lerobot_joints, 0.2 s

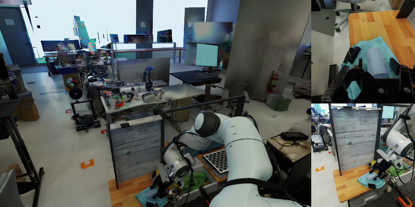R joints -26 68 23 -103 54 149 26, 534 106 42, 6 73 -68, 100 -7 1, 63. Camera -129 317 997, 85 -30 -43, -33 -94 0
{"j1.pos": -26.0, "j2.pos": 67.6, "j3.pos": 22.5, "j4.pos": -103.4, "j5.pos": 54.1, "j6.pos": 148.9, "j7.pos": 26.3, "grip.pos": 75}

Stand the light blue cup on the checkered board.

{"j1.pos": -25.2, "j2.pos": 68.4, "j3.pos": 21.7, "j4.pos": -103.1, "j5.pos": 55.1, "j6.pos": 148.5, "j7.pos": 26.0, "grip.pos": 75}
